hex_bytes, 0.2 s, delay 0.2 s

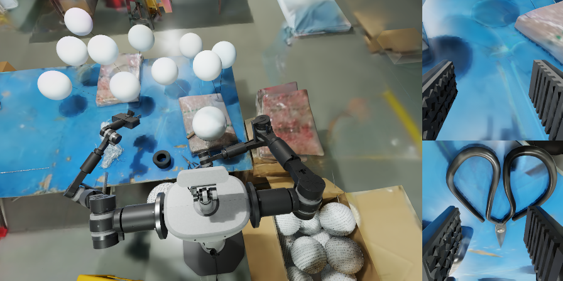R -124 1357 553, -29 88 37, -78 1 -62, 39. L -515 1177 853, 31 55 77, 93 0 -37, 45. Camera 1419, -2 87 49, 100 2 0

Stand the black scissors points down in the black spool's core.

8337FF88A80080080083C800800800800800800717
